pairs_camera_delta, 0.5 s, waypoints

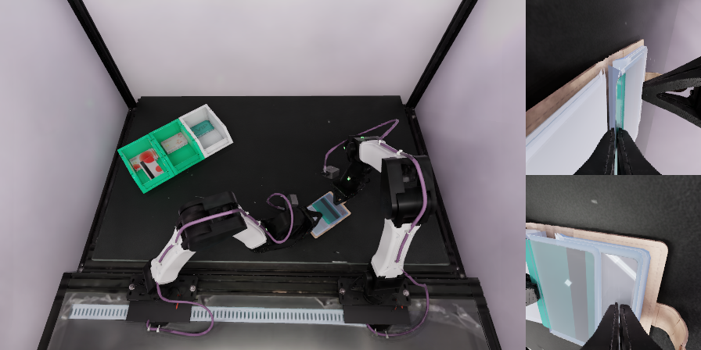R 247 88 1027, -25 68 70, 75 -32 58, 0. L 180 133 1007, 77 -22 60, 33 -66 -67, 1. Camera 956, -2 -51 -86

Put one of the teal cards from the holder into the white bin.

R: position x=+2 y=+2 z=+8 rotation rx=-0.3 ry=+1.2 rz=+0.0 | L: position x=-4 y=-1 z=-6 rotation rx=+1.2 ry=+1.3 rz=-1.5 grip=-1
